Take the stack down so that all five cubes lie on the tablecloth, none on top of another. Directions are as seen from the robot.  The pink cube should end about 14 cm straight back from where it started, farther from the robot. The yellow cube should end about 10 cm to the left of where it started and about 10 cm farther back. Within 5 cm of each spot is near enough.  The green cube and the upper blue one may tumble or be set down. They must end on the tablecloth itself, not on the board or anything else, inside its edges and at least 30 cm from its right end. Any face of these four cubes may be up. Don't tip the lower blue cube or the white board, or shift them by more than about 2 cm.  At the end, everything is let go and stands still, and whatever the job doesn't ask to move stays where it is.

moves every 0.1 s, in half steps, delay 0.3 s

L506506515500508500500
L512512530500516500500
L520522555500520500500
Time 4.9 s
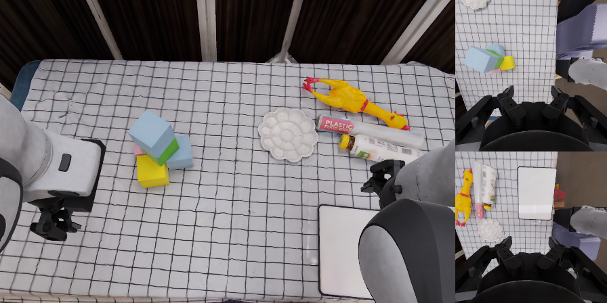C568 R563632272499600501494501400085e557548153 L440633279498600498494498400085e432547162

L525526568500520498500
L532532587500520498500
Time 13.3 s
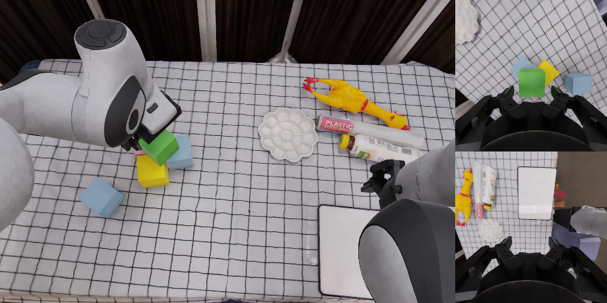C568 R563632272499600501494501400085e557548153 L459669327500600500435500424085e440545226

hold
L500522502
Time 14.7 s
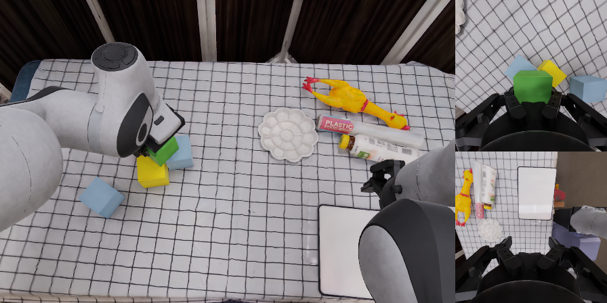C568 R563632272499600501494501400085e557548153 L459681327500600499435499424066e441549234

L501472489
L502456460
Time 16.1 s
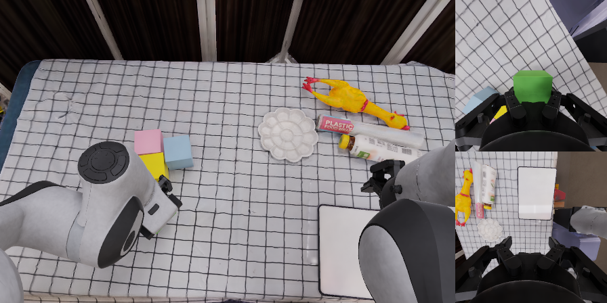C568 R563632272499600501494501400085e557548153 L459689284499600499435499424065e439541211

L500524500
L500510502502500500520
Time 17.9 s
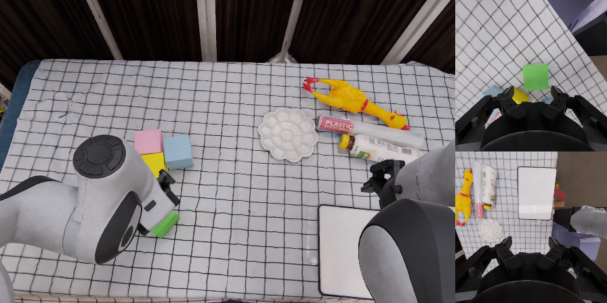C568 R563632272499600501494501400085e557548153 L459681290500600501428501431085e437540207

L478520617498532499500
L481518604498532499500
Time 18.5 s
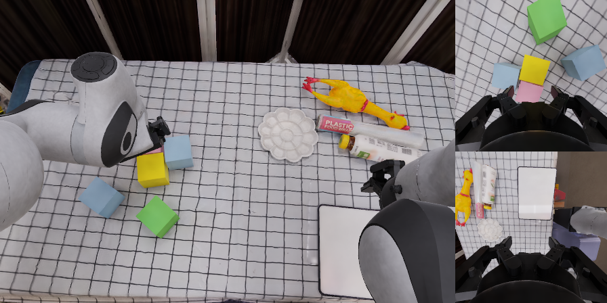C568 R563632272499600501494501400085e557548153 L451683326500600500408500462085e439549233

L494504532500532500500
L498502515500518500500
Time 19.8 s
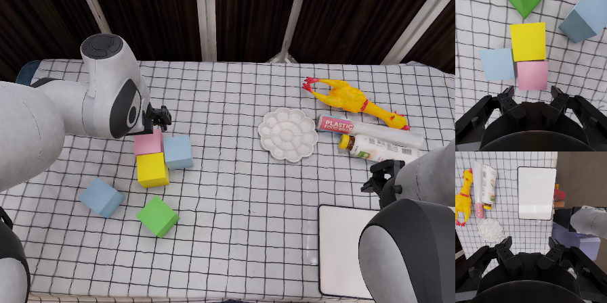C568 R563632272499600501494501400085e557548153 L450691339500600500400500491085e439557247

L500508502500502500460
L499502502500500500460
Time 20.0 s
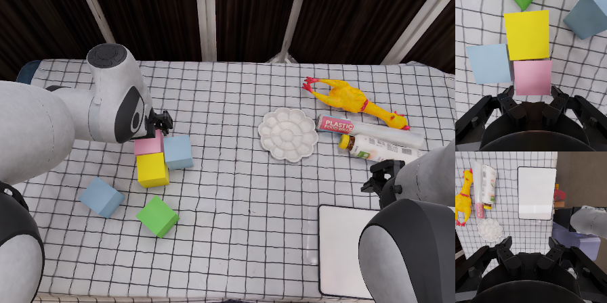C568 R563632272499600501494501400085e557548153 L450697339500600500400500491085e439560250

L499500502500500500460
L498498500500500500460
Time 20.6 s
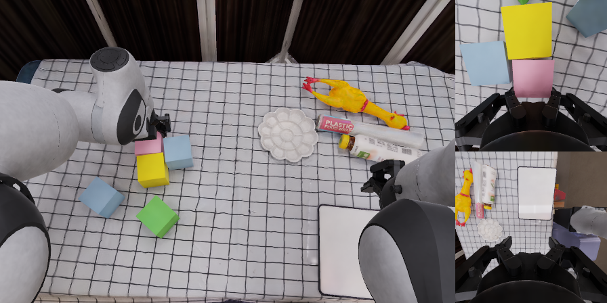C568 R563632272499600501494501400085e557548153 L450699340500600500400500491064e439561251

L484480518
L473470548
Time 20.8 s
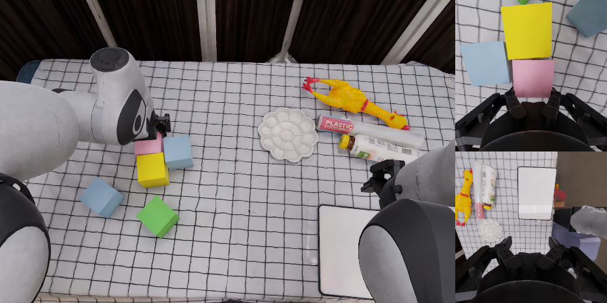C568 R563632272499600501494501400085e557548153 L450699340500600500400500491064e439561251

L472468569
L487478596
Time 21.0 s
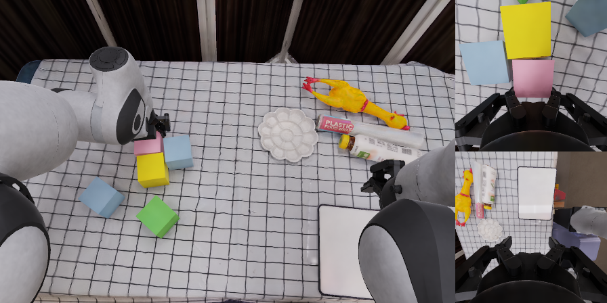C568 R563632272499600501494501400085e557548153 L448698341500600500400500491064e438561251

L505486610
L522498606
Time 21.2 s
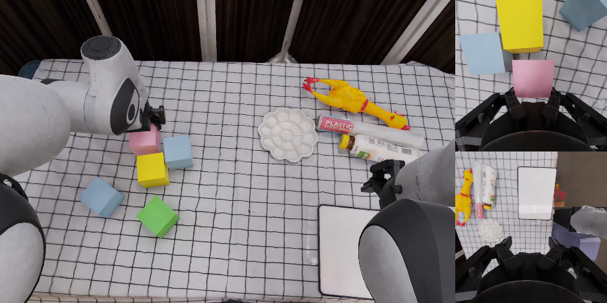C568 R563632272499600501494501400085e557548153 L445694348500600501400500491064e437563253

L527506590
L524522562
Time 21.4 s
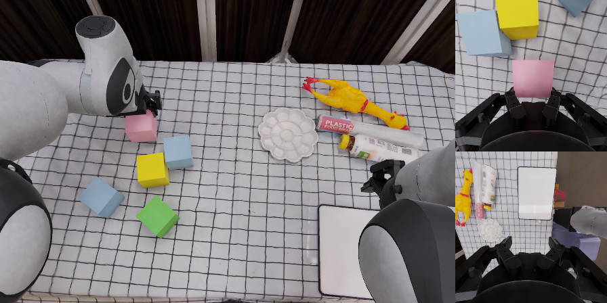C568 R563632272499600501494501400085e557548153 L444692356500600500400500491064e437566256

L520530547
L510526522
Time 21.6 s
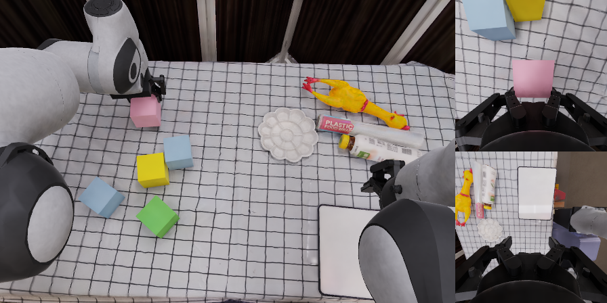C568 R563632272499600501494501400085e557548153 L446692367501600500400501491063e438573262

L502518510
L500508500499500502522
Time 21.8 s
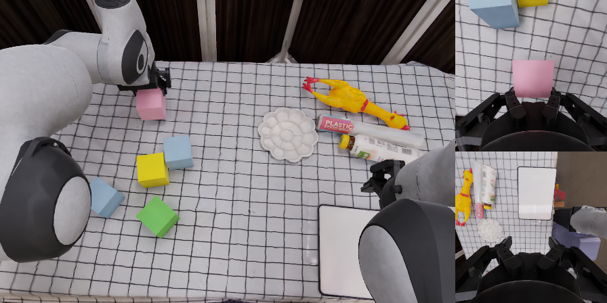C568 R563632272499600501494501400085e557548153 L449695372500600500400500491063e439579266

L500504502500500502522
L502502501500500500522
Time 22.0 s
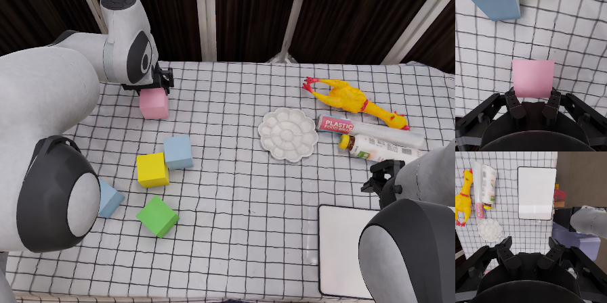C568 R563632272499600501494501400085e557548153 L450698374500600500400500491063e439582268

L500500502500500500514
L500500502500500500505
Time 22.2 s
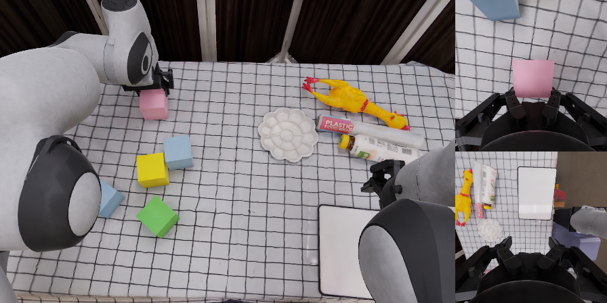C568 R563632272499600501494501400085e557548153 L450699374500600499400500491071e439583268

hold
hold
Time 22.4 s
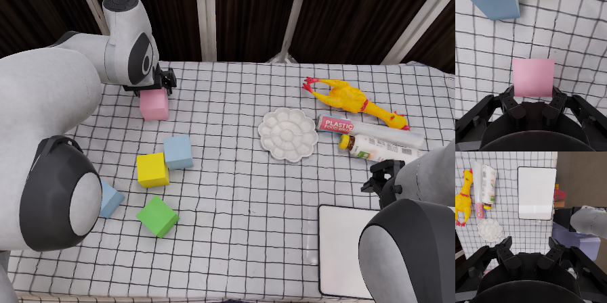C568 R563632272499600501494501400085e557548153 L450699374500600499400500491083e439583268

hold
hold
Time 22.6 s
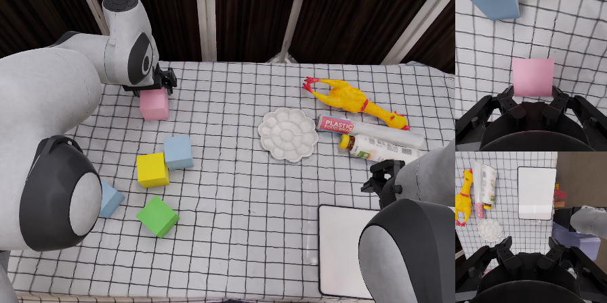C568 R563632272499600501494501400085e557548153 L450699374500600499400500491085e439583268

hold
L500480500
L500460500
L500430484
L502418468
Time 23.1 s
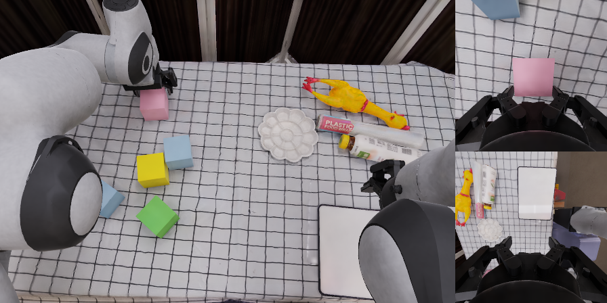C568 R563632272499600501494501400085e557548153 L450699374500600500400500491085e439583268

L507436422500498500500
L509458387
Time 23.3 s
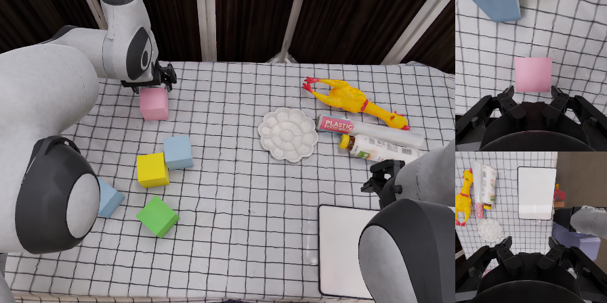C568 R563632272499600501494501400085e557548153 L450692374500600500400499491085e439578266

L511488361502496500500
L510498366
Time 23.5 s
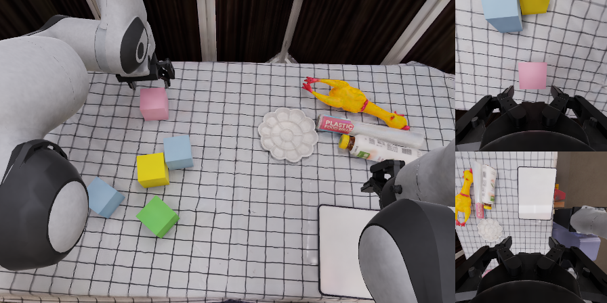C568 R563632272499600501494501400085e557548153 L450685370499600499400499491085e439573262

L511508370
L509512372502496500500
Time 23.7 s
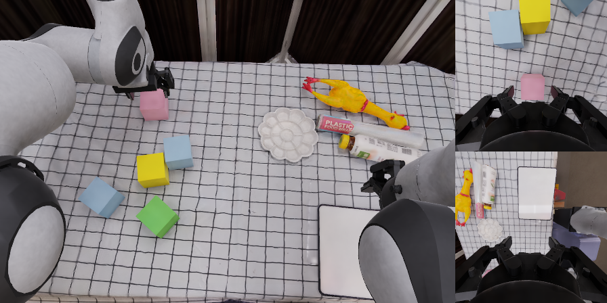C568 R563632272499600501494501400085e557548153 L451682358499600499400499490085e439564254

L508512385
L509512397
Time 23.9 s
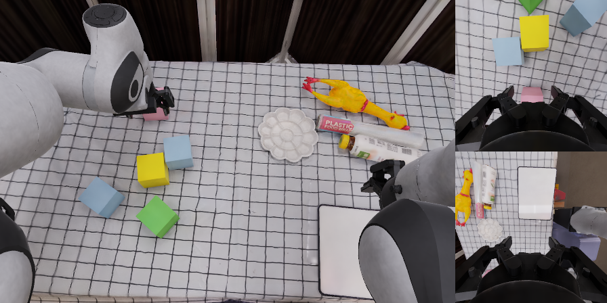C568 R563632272499600501494501400085e557548153 L453682341500600499401499489085e439555243

L508508418502496500500
L507506430
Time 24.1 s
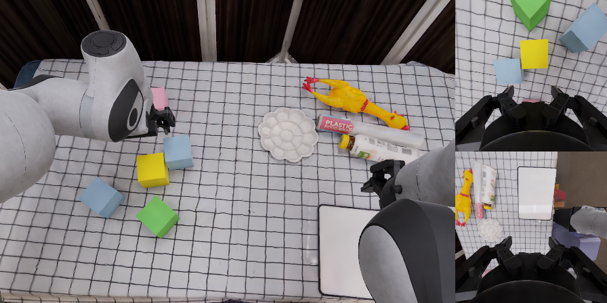C568 R563632272499600501494501400085e557548153 L453683331499600499401499488085e439551238

L504502450
L503502462500496498500
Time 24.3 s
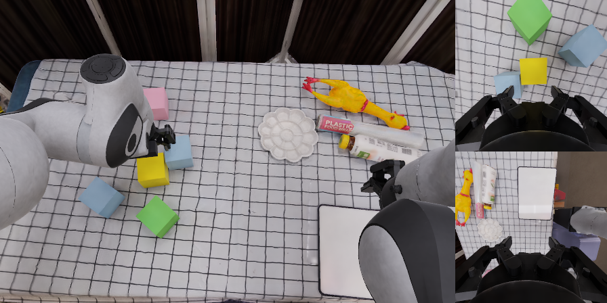C568 R563632272499600501494501400085e557548153 L454685319499600499401499487085e439547231

L502502483
L500500494
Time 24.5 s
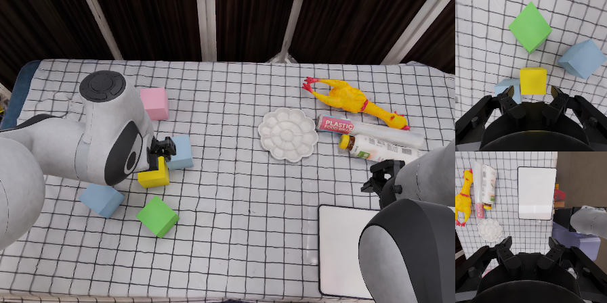C568 R563632272499600501494501400085e557548153 L455685313499600500401499486085e439546228

hold
hold
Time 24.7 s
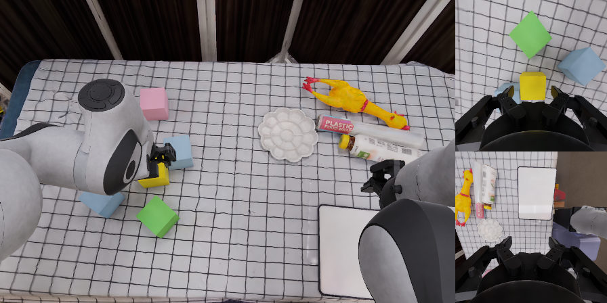C568 R563632272499600501494501400085e557548153 L455685311500600499401500485085e439545226

hold
L500522498502502500500
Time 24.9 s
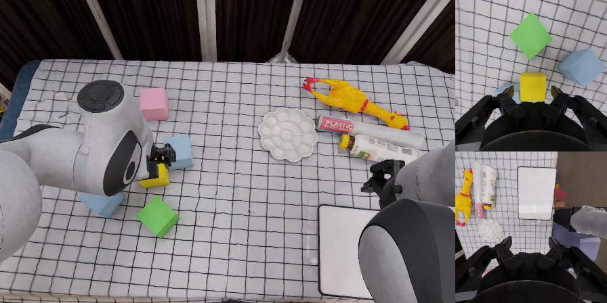C568 R563632272499600501494501400085e557548153 L455685311500600499401500485085e439545226

L500544498
L498562499
L499560502
L499538504
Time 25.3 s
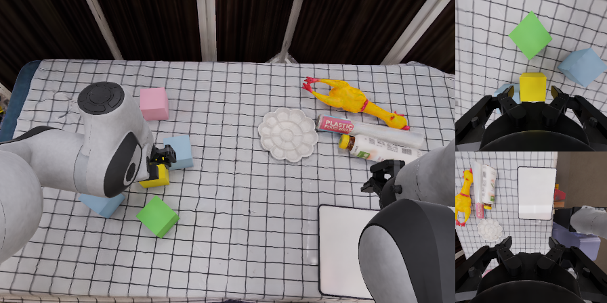C568 R563632272499600501494501400085e557548153 L455688311500600500401500485085e439546228

L499524504
L499508502502500501460
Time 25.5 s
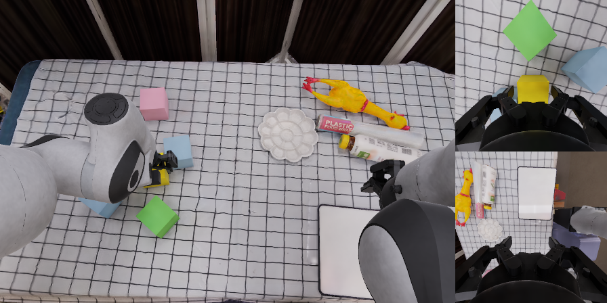C568 R563632272499600501494501400085e557548153 L455694310501600500401501486085e439548233

L498504500502500501460
L500502500500500502460
